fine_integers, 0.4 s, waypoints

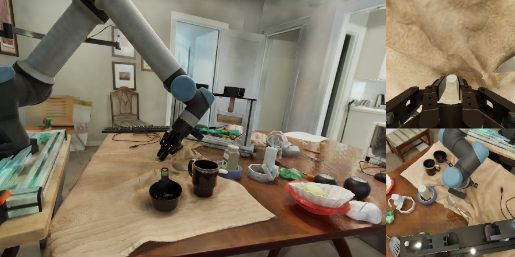R 485 72 29, -56 -10 -82, 31 -95 -10, 21. Camera 441 -631 302, 21 95 -22, 98 -20 9
48527,7240,2914,-29526,-5146,9345,2099

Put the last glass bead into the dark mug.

48509,7326,3123,-29509,-5172,9177,1597
